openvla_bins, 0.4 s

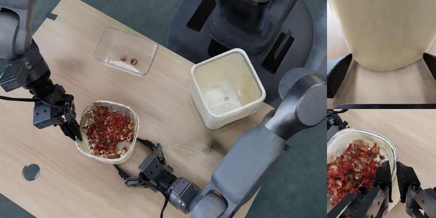R -209 71 992, 40 77 50, -91 30 28, 10. L -102 117 1112, -74 -47 48, 63 -74 25, 94. Camera 1103, 0 -31 -95

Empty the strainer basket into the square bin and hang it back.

128 119 100 128 128 128 0 128 128 128 128 128 128 238
